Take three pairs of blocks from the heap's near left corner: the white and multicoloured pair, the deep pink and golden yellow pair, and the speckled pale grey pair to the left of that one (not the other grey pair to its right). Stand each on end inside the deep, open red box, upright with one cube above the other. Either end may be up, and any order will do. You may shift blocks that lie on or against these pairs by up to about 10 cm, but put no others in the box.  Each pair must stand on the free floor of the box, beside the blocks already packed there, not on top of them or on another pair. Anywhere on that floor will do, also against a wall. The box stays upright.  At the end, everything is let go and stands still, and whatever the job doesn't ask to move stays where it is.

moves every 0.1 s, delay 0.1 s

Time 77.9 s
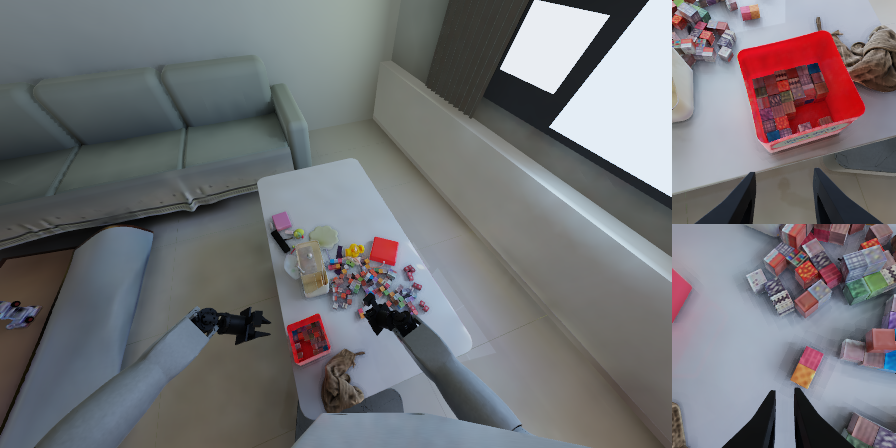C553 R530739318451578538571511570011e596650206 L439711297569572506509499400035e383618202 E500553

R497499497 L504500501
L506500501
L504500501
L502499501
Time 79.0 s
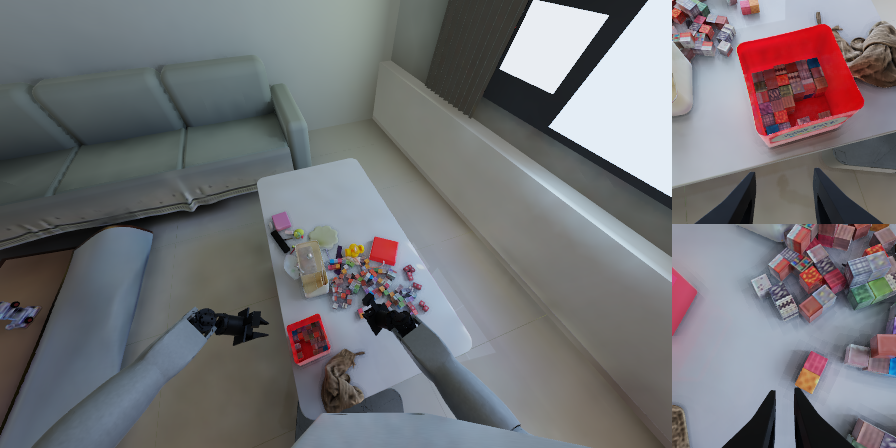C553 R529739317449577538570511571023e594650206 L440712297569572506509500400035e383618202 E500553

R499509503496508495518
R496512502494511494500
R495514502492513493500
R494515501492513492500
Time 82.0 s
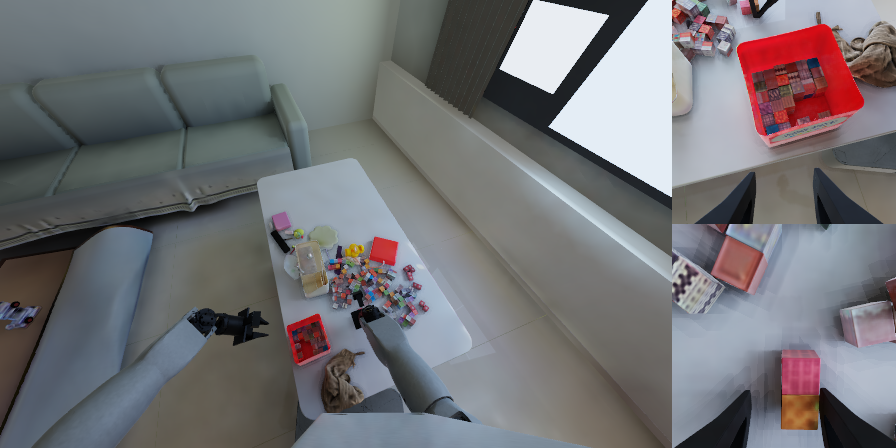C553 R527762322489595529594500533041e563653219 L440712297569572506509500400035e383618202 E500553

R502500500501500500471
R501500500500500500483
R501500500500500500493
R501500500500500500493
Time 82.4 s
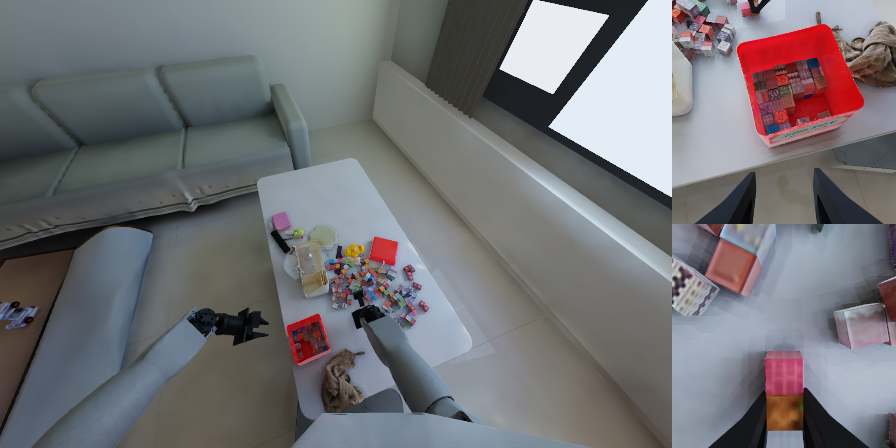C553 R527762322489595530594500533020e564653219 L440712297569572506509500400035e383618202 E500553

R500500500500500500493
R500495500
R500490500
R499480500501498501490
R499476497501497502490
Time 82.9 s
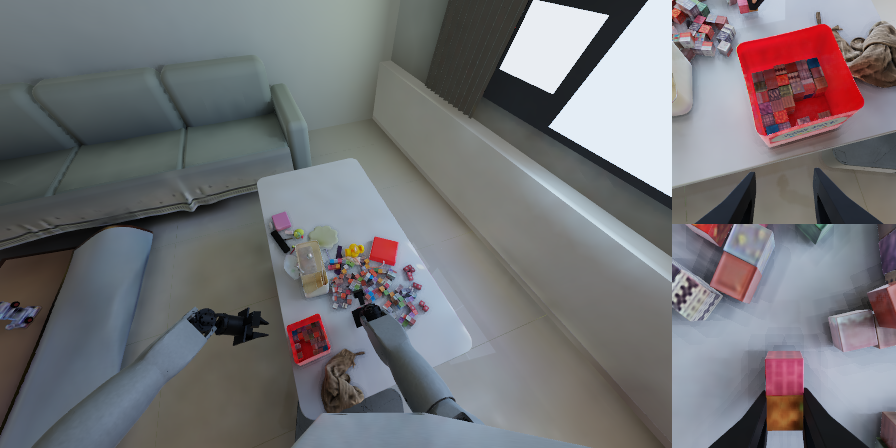C553 R527758323489595530594500533020e566653217 L440712297569572506509500400035e383618202 E500553

R499477493503494504490
R497480490505490506490
R497485487507487507490
R500488487507486507490
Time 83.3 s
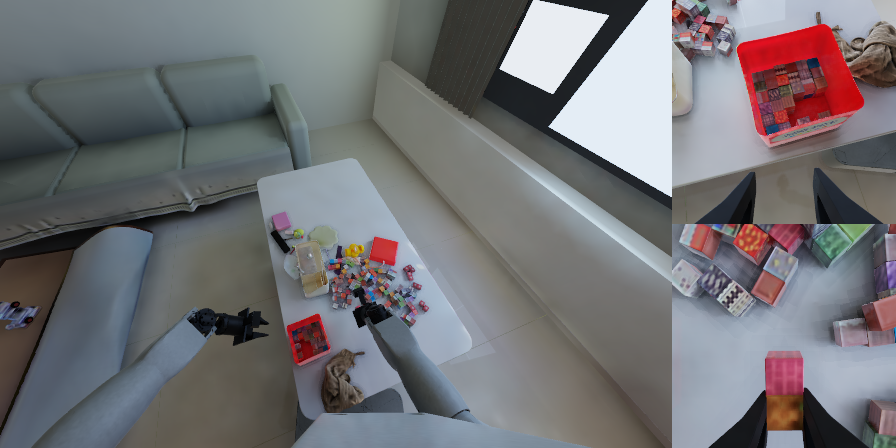C553 R525749321477591534589506545020e575653212 L440712297569572506509500400035e383618202 E500553

R501489488507486507490
R500487490508486507490
R498486490508486508490 L507500501
R497487489507485508490 L514499502500502499500
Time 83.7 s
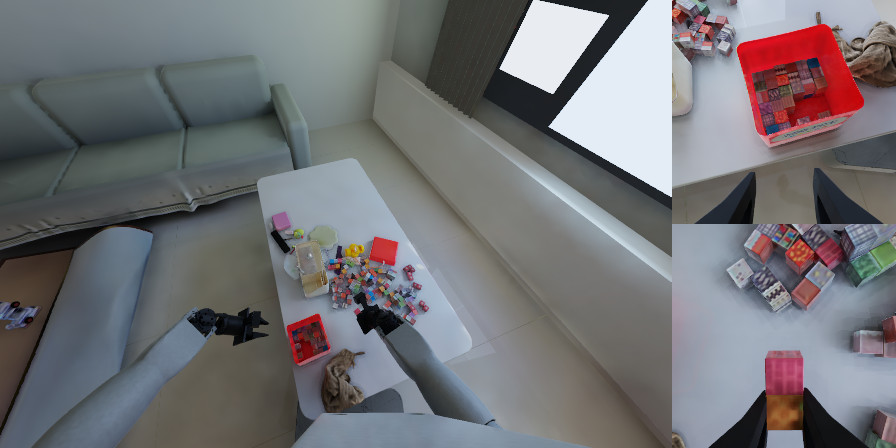C553 R523744317459583537578510562020e588652208 L440712297568573505509499400035e384619202 E500553

R499490489506487507490 L528497504500503498500
R499490492506489506490 L537496506501504497500
R498491494505491505490 L536495507501504497500
R496492492505491505490 L535495507501504497500
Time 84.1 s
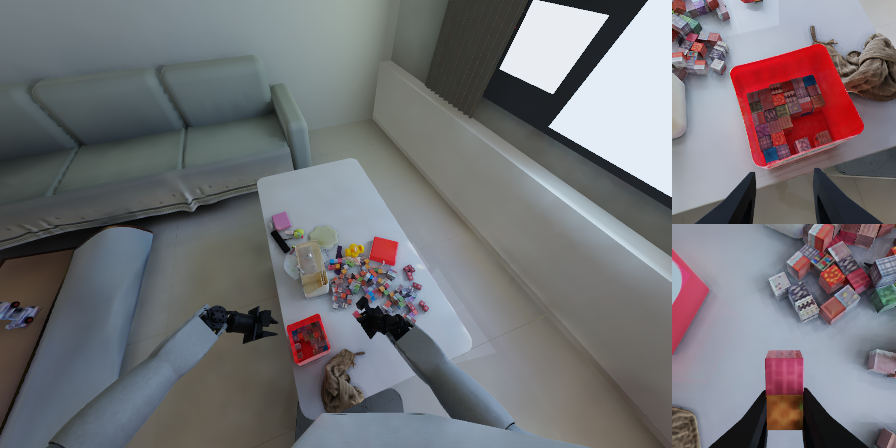C553 R523740314447577537567511573020e596650208 L450711298570571502504499400035e386622204 E500553

R496491493505490505490 L535495508500503498500
R496491492505490505490 L539495508501504497500
R499495495503494503490 L527496505501503498500
R498494497503494503490 L526496505501502498500
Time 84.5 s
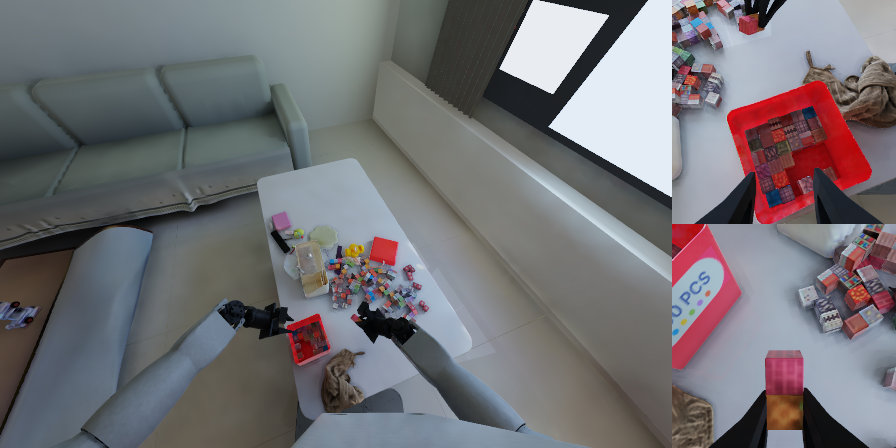C553 R522737310438571534556510582020e602648207 L465709300573568498498500400035e392627208 E500553

R495491495504492505490 L530496505500503498500
R494489494505490506490 L537496508500504498500
R499494498504494503490 L528496506500503498500
R499494498504494503490 L527496507501502498500
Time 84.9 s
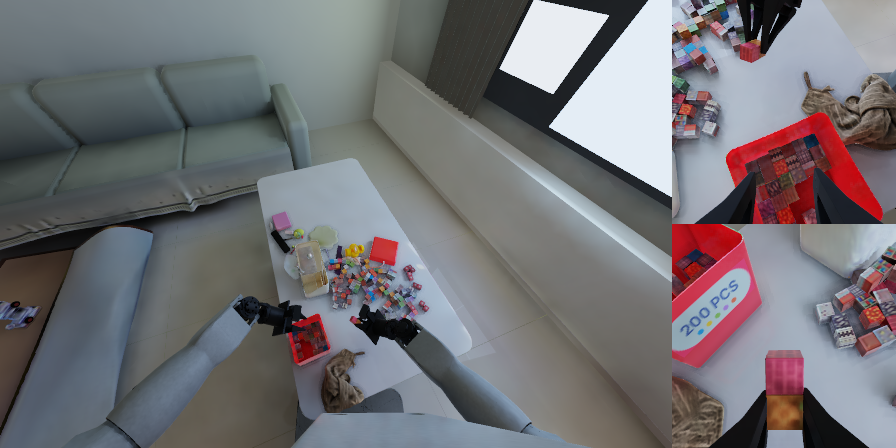C553 R520734308430565530546510588020e605647208 L477708301574567495493499400035e397631211 E500553

R496492495504492505490 L529497506500503498500
R494491492504490506490 L535497508500504498500
R499496497503494503490 L528496506501502497500
R500495497504494503490 L527501504501501498500
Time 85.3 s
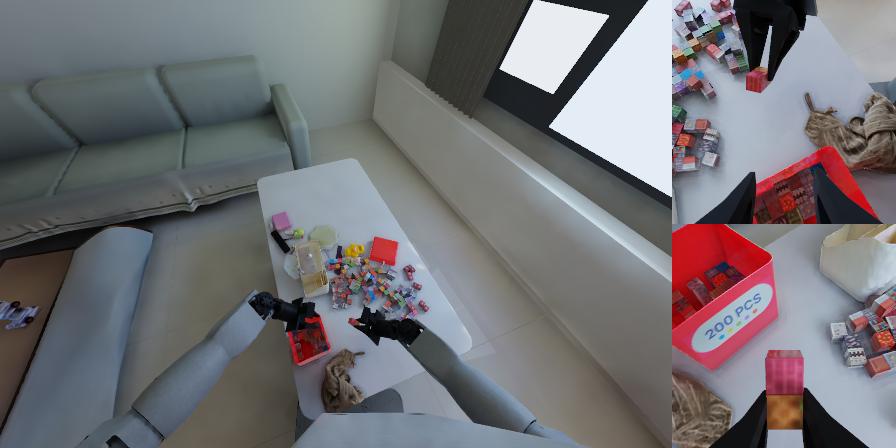C553 R518731306423558526537507593019e607646209 L488707303576565491489500401035e403635215 E500553

R496492494505491505490 L528507501500502499500
R496492492504490505490 L529509502
R498494495504492504490 L530508502
R499494497504494504490 L521509502
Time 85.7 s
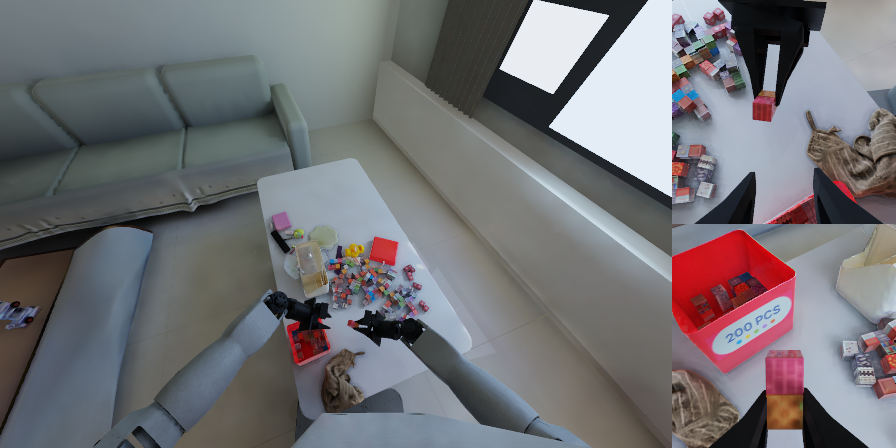C553 R517728304416551520525503597019e609646211 L498710302576564489486500401035e408639217 E500553

R498496497503495503490 L514512501
R498498496502495502490 L512510500500500499500
R498497497501496502490 L510507501
R499497499501497501490 L509504502
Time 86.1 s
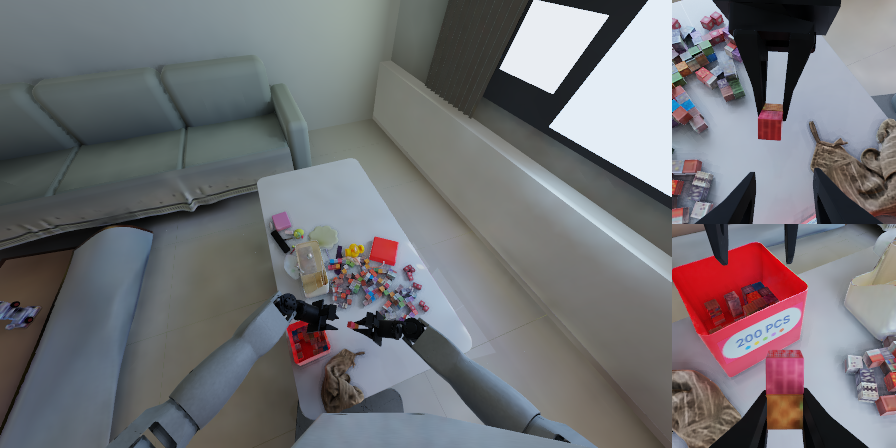C553 R516727303414548517520501598019e610645212 L502714302576564489487499401035e412641218 E500553

R499498499501498501490 L507505501
R498499498501498501490 L507505501
R498499497501497501490 L507505500
R498499497501497501490 L507505500
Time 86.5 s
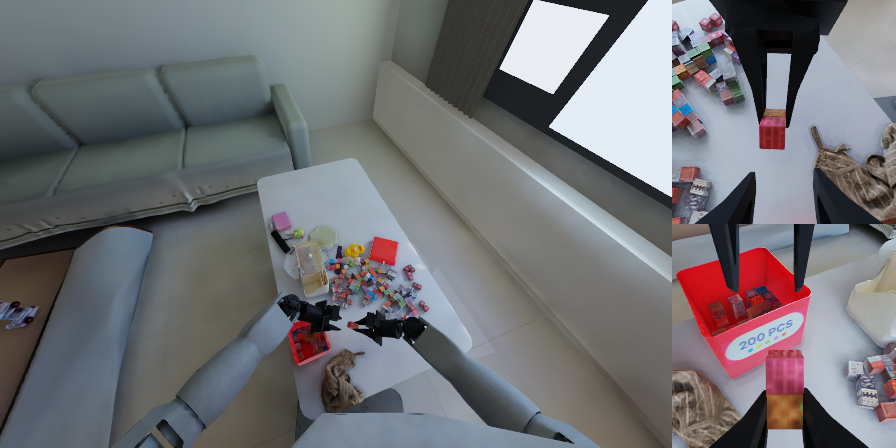C553 R516726302412546514516500599019e611645213 L505716302576564489486500401035e415642219 E500553

R499498499 L506504501
L503502501
L502500502
hold
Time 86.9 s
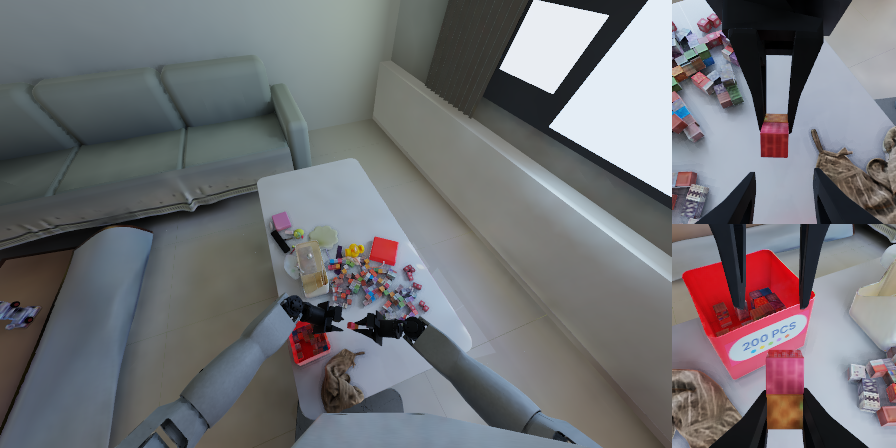C553 R516725302412545514515499599019e611645213 L506717302576564489486500401035e416643219 E500553

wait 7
L503502500
L507504501
L513508501
L519510501501501500500
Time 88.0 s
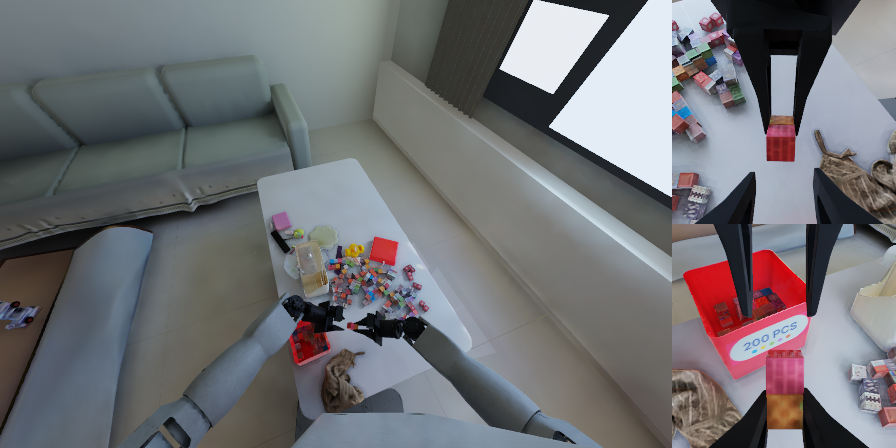C553 R516725302412546514515499599020e611645213 L508719302576564490487500401035e418644220 E500553

L518509501
L515507500
L508504500
L504503500
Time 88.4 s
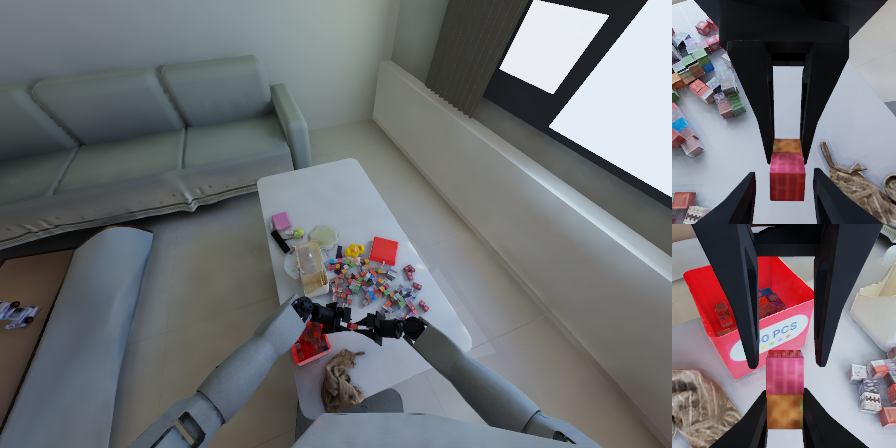C553 R516725302412546514515499599020e611645213 L513721303576564490486501401035e422645221 E500553

L502502500
L501501500
L501500499500500500477
L500500499500500500477
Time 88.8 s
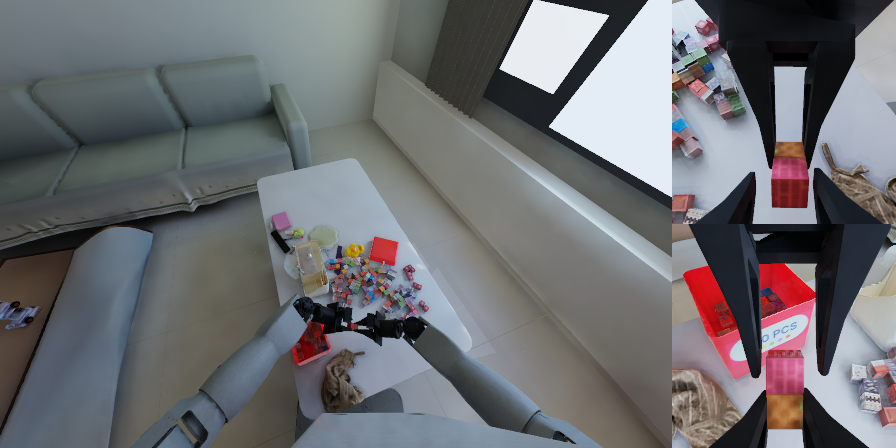C553 R516725302412546514515499599020e611645213 L514722303576564490486501401029e423645221 E500553

L500500499500500500488
L500500500500500500493
L500500500500500500493
L500500501500500500493
R500500499500500501517
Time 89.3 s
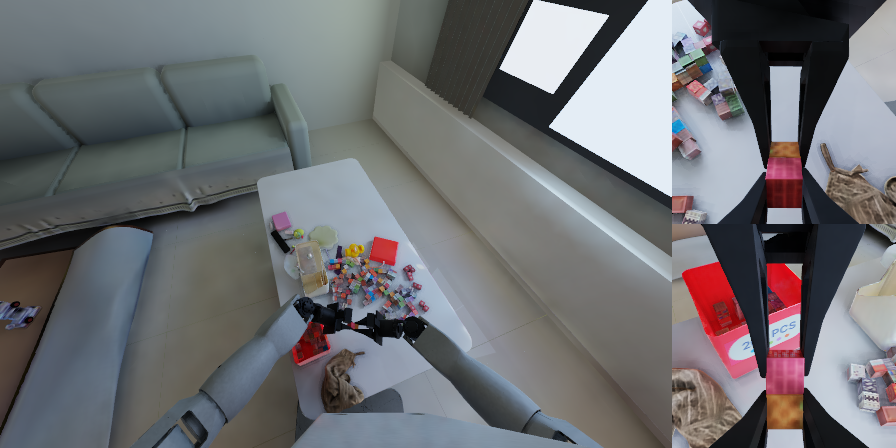C553 R516725302412546514515499599020e611645213 L514722302576564489486501401019e423645221 E500553

R500500499500500501517
R500500500500500500513
hold
hold
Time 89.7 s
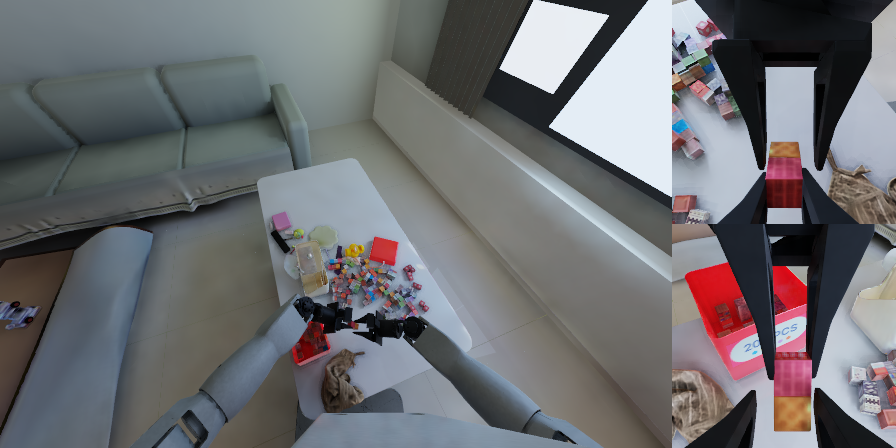C553 R516725302412545513514499599035e611645213 L514722303576564490486502401019e423645221 E500553

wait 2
R507497499
R514493498
R524486497 L500500499
R533483495
R533484496
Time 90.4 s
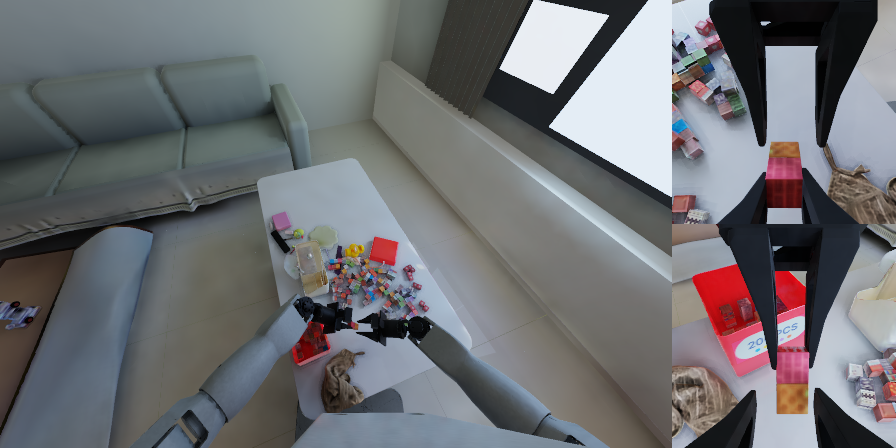C553 R522720301411544513514499599035e617642211 L514722303576564490486501401019e423645221 E500553

R531482495 L495500498499498501490
R529479494 L490499497499497503490
R526478494 L489499497499497504490
R523484495 L477500493499494507490
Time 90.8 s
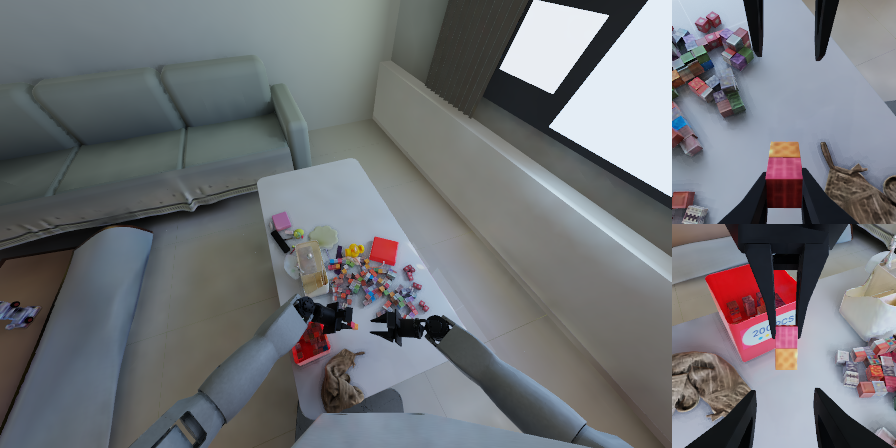C553 R532713300411545513514499599035e625638208 L514721302575565490487500401019e421645220 E500553

R519487496 L466499492499490511490
R510492497 L459499487498489513490
R504497498 L457501485498490513490
L471501489499494509490
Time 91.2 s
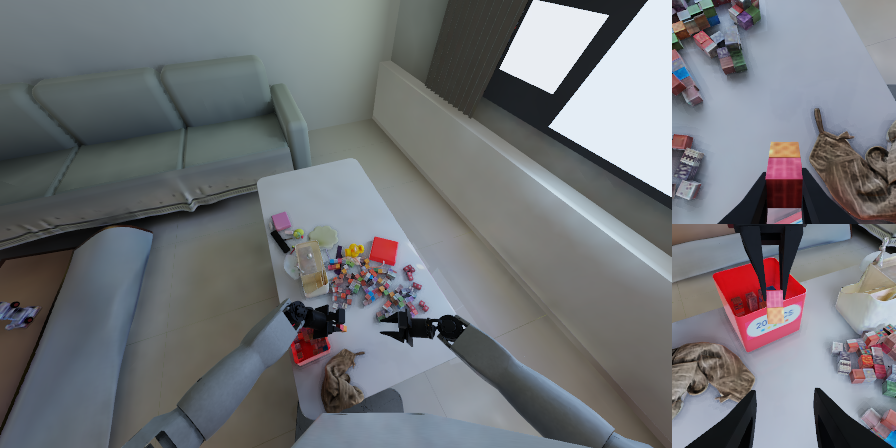C553 R538709298412546513514499599035e631634206 L500721299564577499502496400019e413642213 E500553

L472499490499493509490
L468498490498490511490
L474496492499493508490
L470501489498494509490
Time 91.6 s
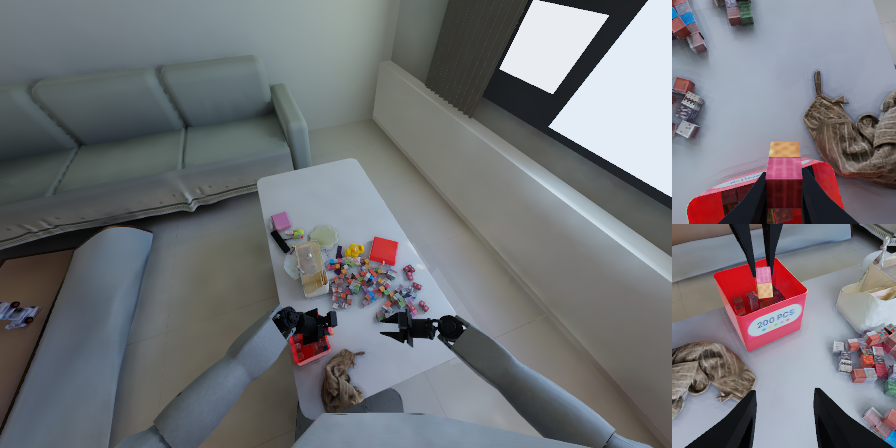C553 R538709298412546513514499599035e631634206 L490720296554584503513495401019e407638207 E500553

L466500490498491511504
L473498492499493508490
L472499490499493509493
L471499490499492510493
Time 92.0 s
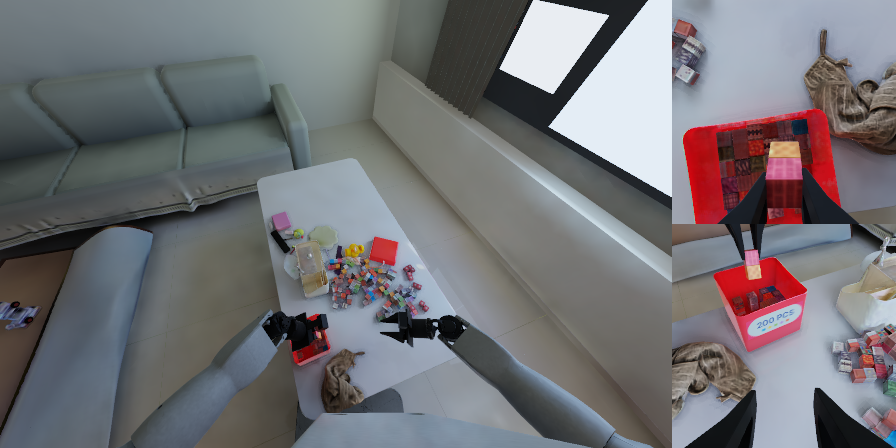C553 R538709298412546513514499599035e631634206 L480720294544590506523495403019e402635203 E500553

L475498490499493509493
L477503492499494509490
L481506493499495509490
L487505496499496506490
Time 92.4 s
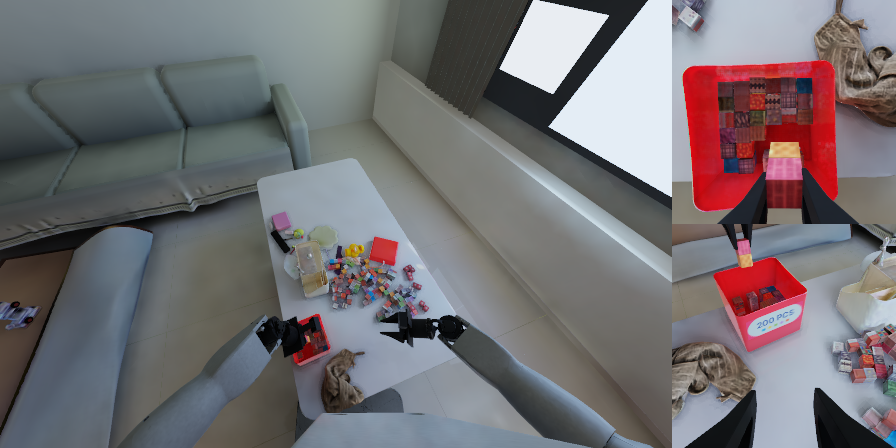C553 R538709298412546513514499599035e631634206 L471720290532595507533496406019e400633200 E500553

L494507497499498504490
L499509499499499503490
L500509501500499503490
L504508500500500502490e512508498
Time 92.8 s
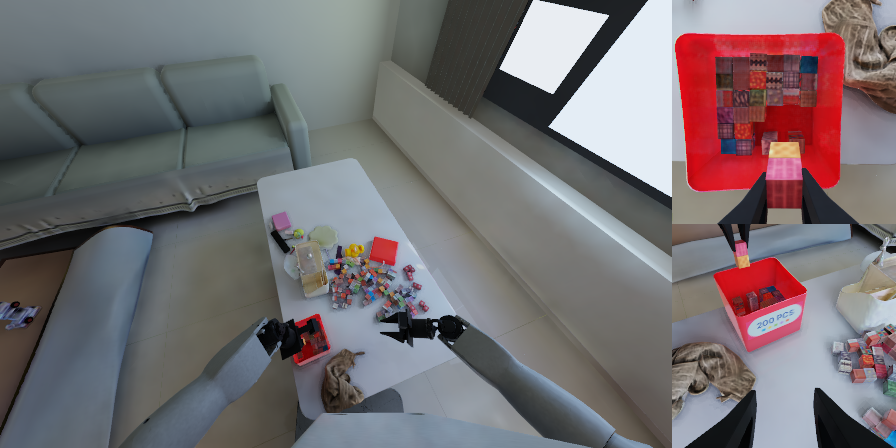C553 R538709298412546513514499599035e631634206 L468723289526596506536497407019e400633199 E500553

L503505502e511507497
L505505501499499501490
L503506501
L501506501
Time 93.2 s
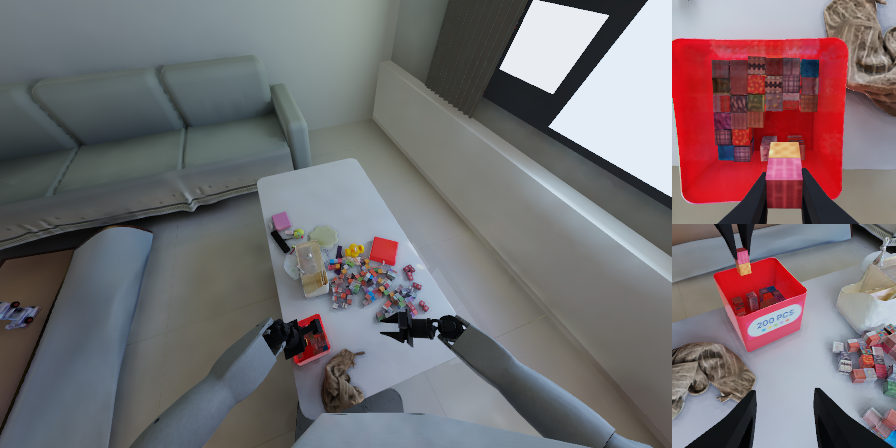C553 R538709298412546513514499599035e631634206 L469726289523597506536497407019e403635199 E500553

L502502501
hold
L500500501501500501504
L500500501501500501490
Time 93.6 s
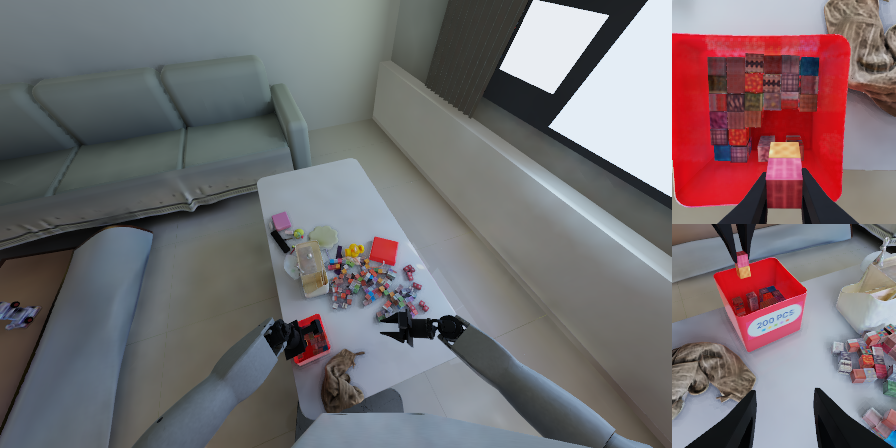C553 R538709298412546513514499599035e631634206 L470726289523597506536497407019e404636199 E500553

L500500501500500501493
L500500500500500500493
L500500501500500500493
hold
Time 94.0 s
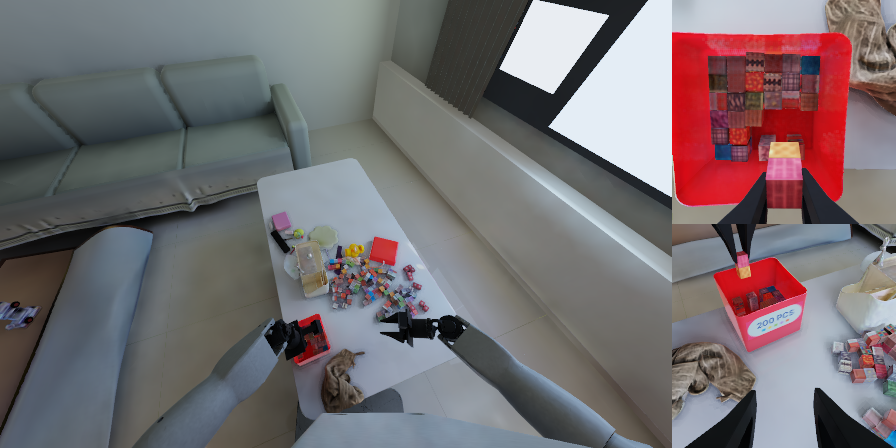C553 R538709298412546513514499599035e631634206 L470727289523597506536497407019e404636200 E500553

hold
L501507501499501503490
L501515501498501505490
L503522501497500507490
L503522501497500507490
L503520501498500506490
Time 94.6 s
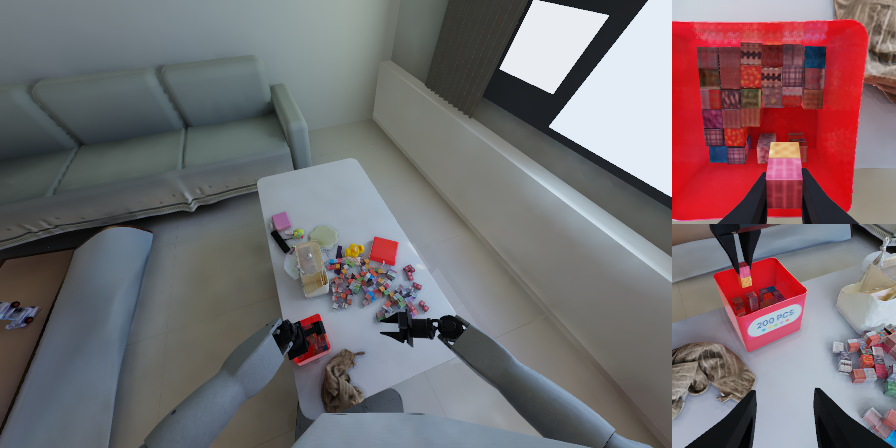C553 R538709298412546513514499599035e631634206 L470734289514599503535498407019e408638203 E500553

L502513502499500504490e517509502
L501511502e516509497
L503511499
L503511496498500500490
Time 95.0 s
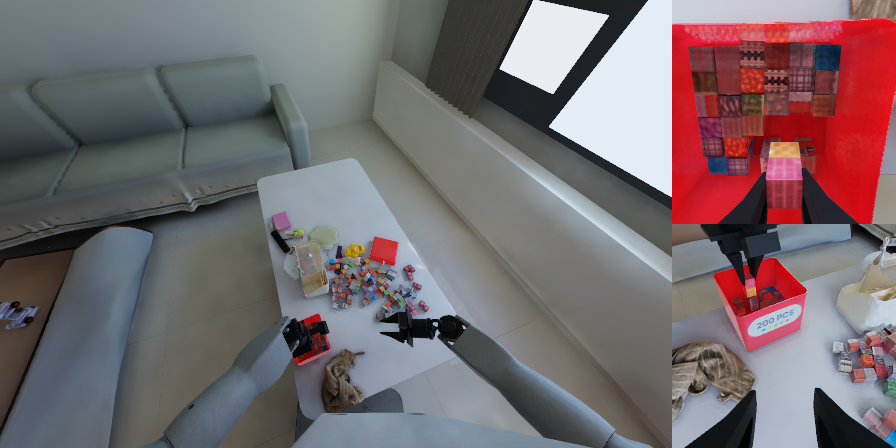C553 R538709298412546513514499599035e631634206 L471738291510599502535499406019e413641204 E500553

L500511496
L500508498e511505496
L501507499e513506494
L503507499
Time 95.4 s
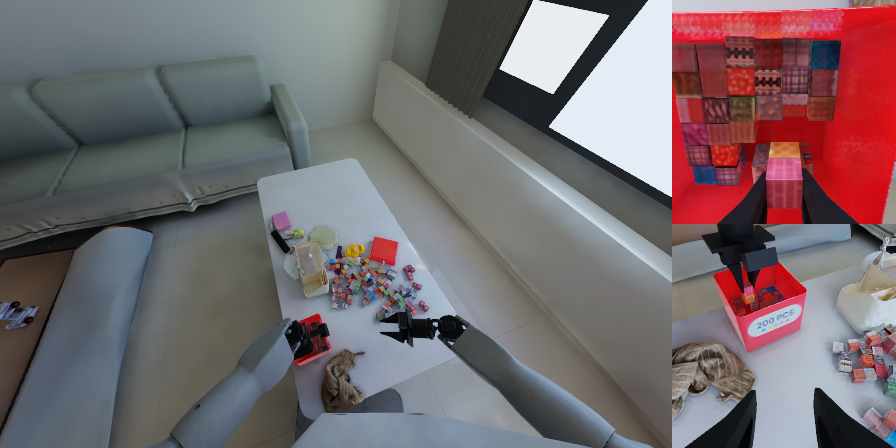C553 R538709298412546513514499599035e631634206 L470741291509600502535499406019e416643204 E500553

L502507496499500500504
L499505496499500501490
L500502497500500500493e504501496
L501501498500500500493e504501496
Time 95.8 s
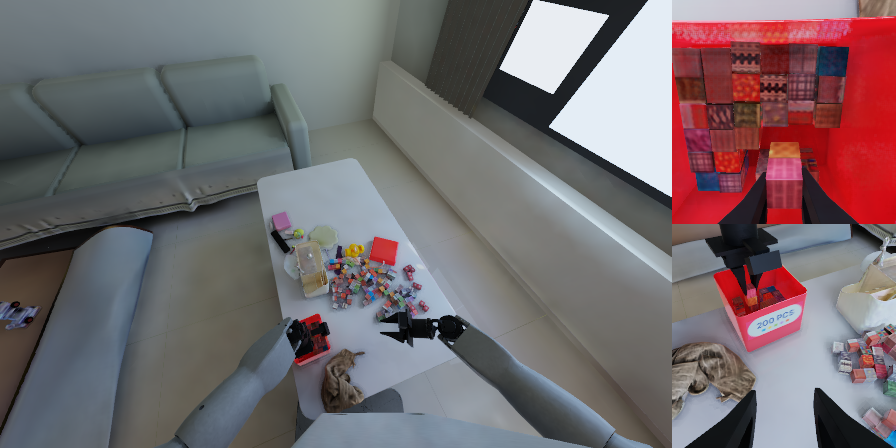C553 R538709298412546513514499599035e631634206 L471743291509600501535498406019e418644204 E500553

L501502496499500500493
L500501496
hold
hold
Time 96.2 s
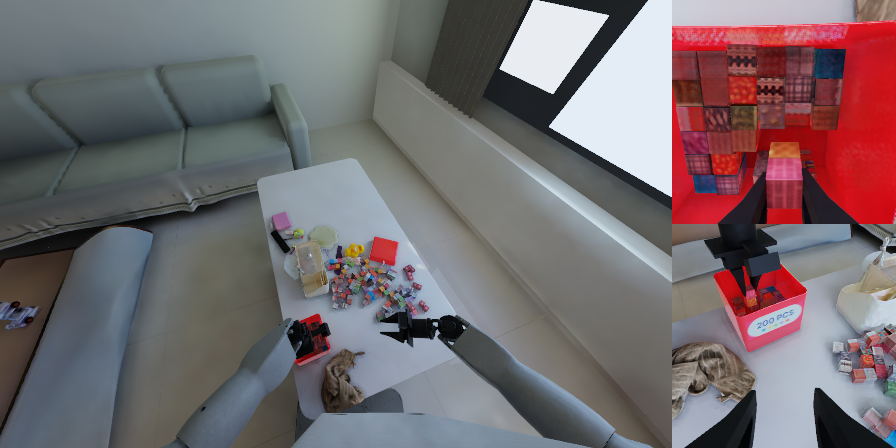C553 R538709298412546513514499599035e631634206 L471743290509600501535498406019e419644203 E500553

L499502499
L498503498
L497508497
L497512497500500499490
L498517497e515506494
L500517499e518507495
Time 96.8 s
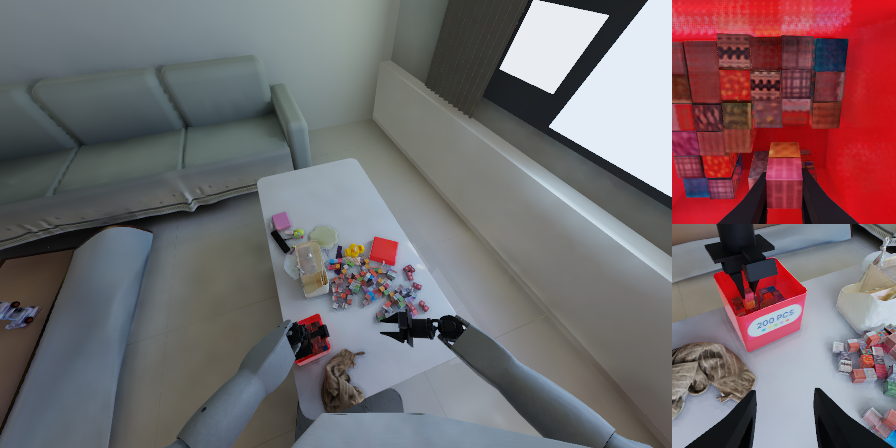C553 R538709298412546513514499599035e631634206 L470747289509600501535497406019e420644203 E500553

L504516498
L506509497499500499504
L503507500500500500490
L501507501501500500493
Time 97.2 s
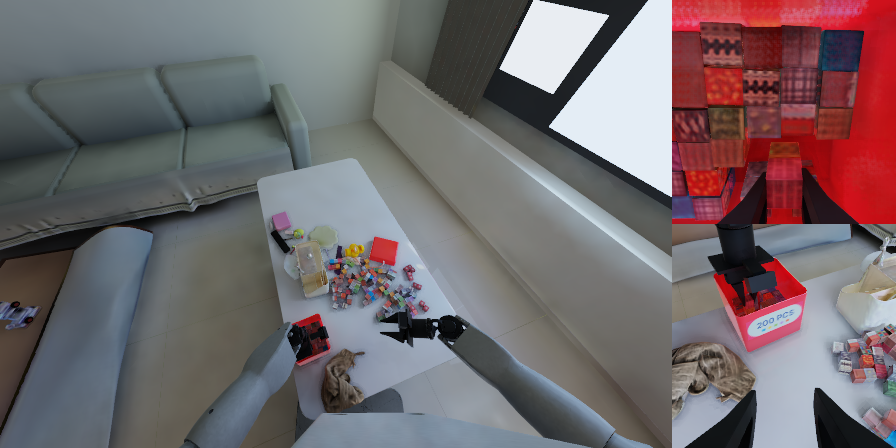C553 R538709298412546513514499599035e631634206 L469752289509600500536497407019e425646202 E500553

L501509500500500500493
L502508500500500499493
L502505502e510503499
L502504503e510503499
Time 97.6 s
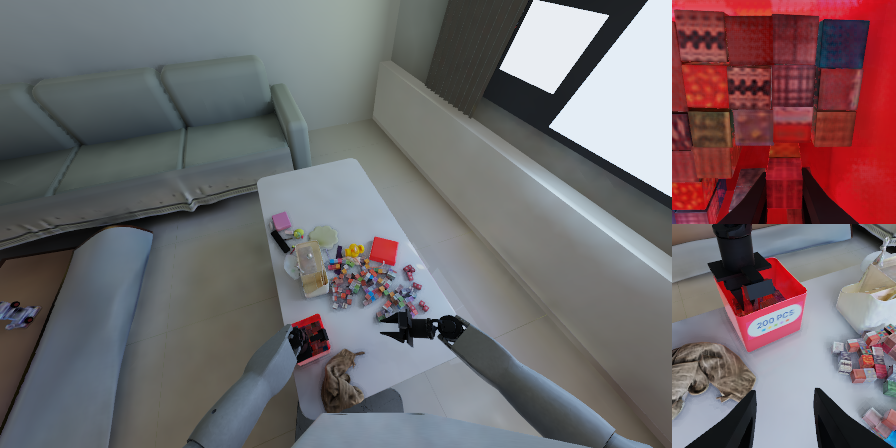C553 R538709298412546513514499599035e631634206 L469755288510600500535496407019e426647202 E500553

L503505502
L503503501
L501502501
hold
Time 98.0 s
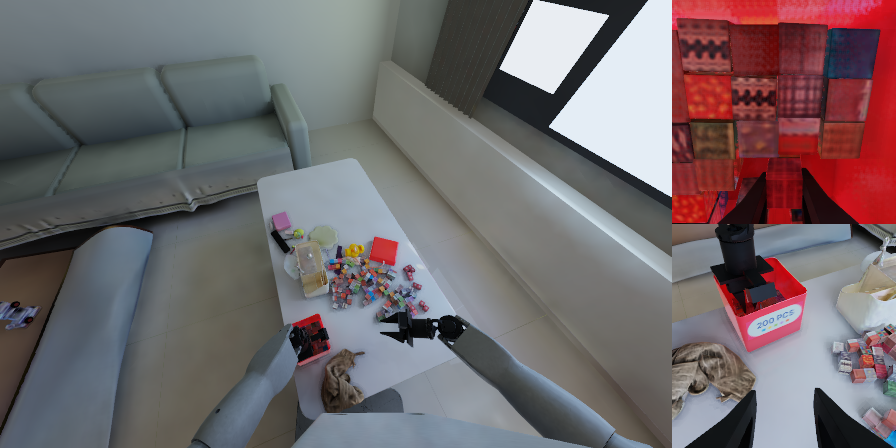C553 R538709298412546513514499599035e631634206 L470756288510599500536496407019e428648202 E500553

hold
L501500500500500500514
L501500500500500500510
L500500501500500500507
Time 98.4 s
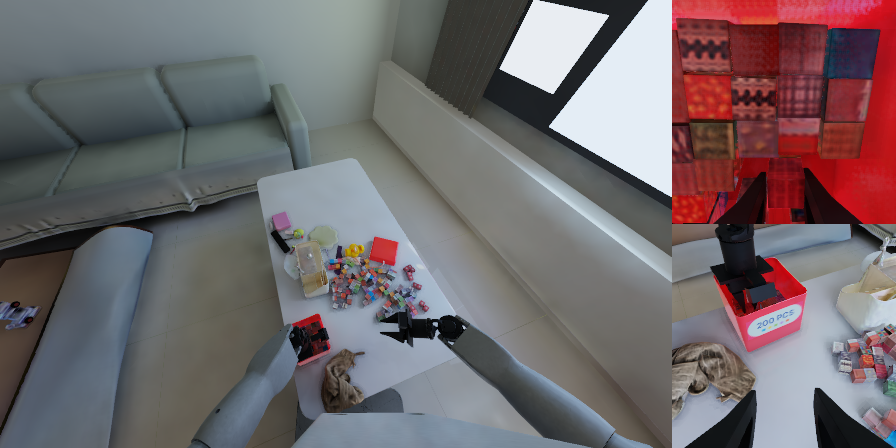C553 R538709298412546513514499599035e631634206 L470756288510599500536496407030e428648202 E500553

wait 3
L500497500
L500495500
L500484500
L499474500
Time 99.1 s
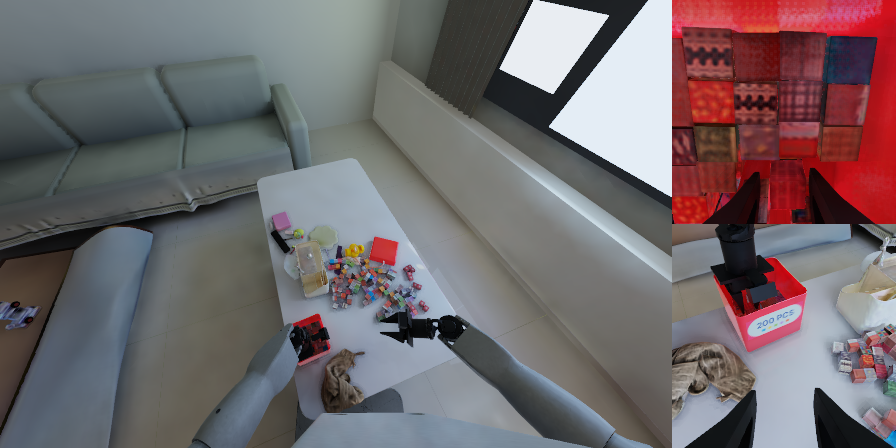C553 R538709298412546513514499599035e631634206 L471755289511599500536496407030e428647201 E500553

L496460500502500498500
L493452497502500496500
L492448494503500493500e477487473
L492448495503500491500e480486472
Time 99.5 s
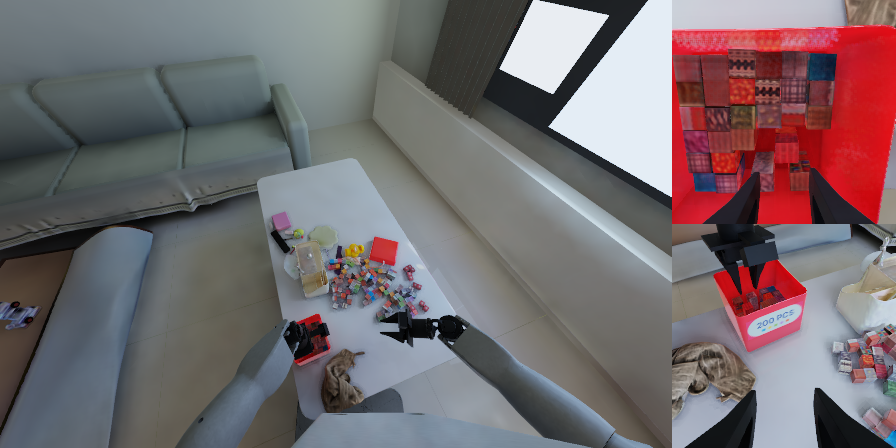C553 R538709298412546513514499599035e631634206 L471736290517599504536497407030e421644196 E500553

L495462493502500492500
L499475491501500494500
L499490494
L499498495
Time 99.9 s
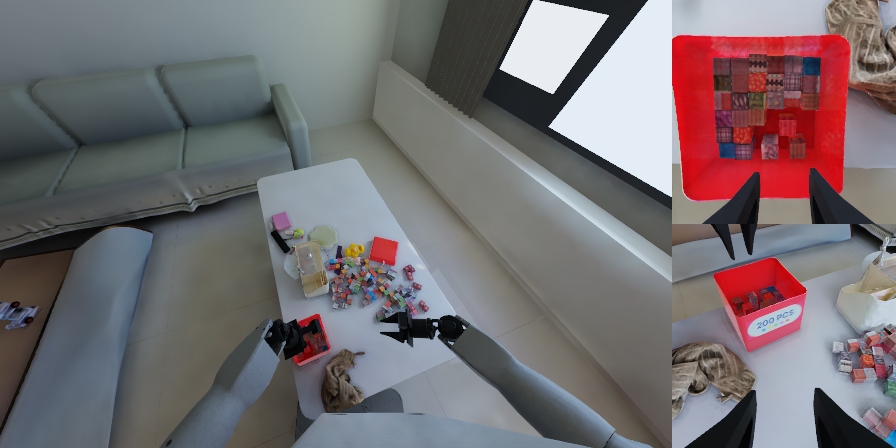C553 R538709298412546513514499599035e631634206 L469724289524597507536498407030e416641190 E500553

hold
hold
hold
hold
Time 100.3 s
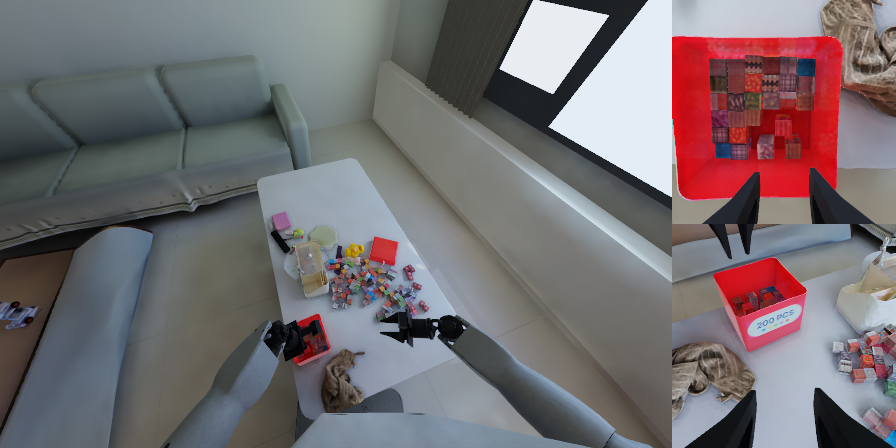C553 R538709298412546513514499599035e631634206 L470724288525597507536497407030e416641189 E500553

hold
hold
hold
hold
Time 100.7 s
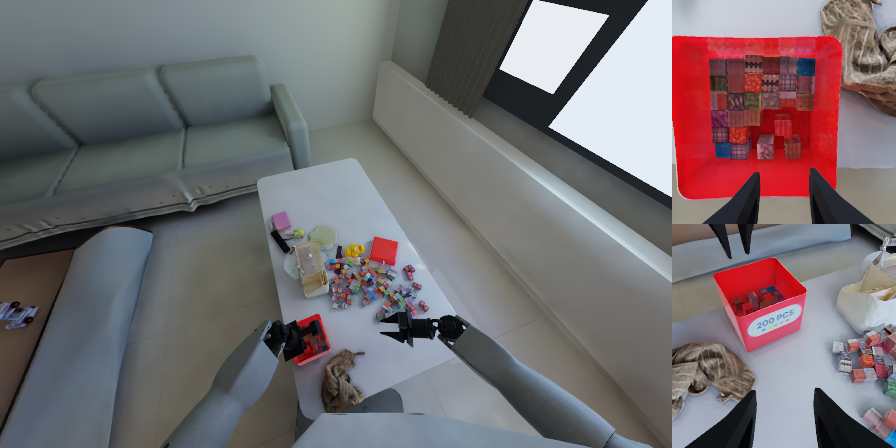C553 R538709298412546513514499599035e631634206 L470724288525597507536497407030e416640189 E500553

hold
hold
hold
hold
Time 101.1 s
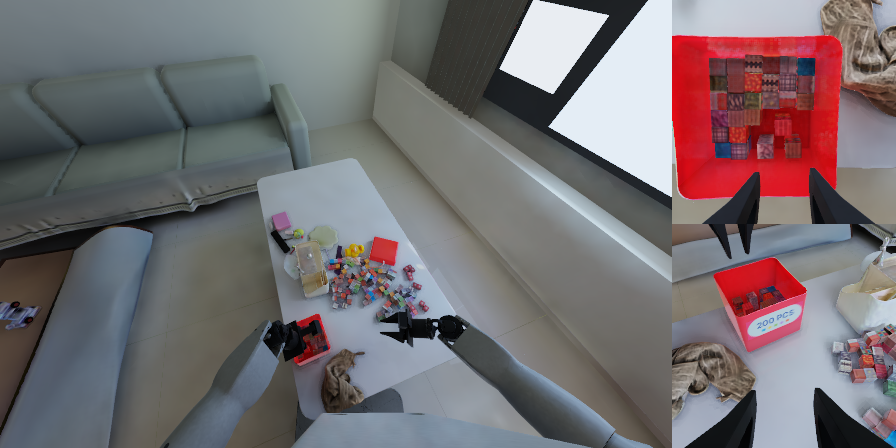C553 R538709298412546513514499599035e631634206 L469724288525597507536497407030e416640189 E500553

done
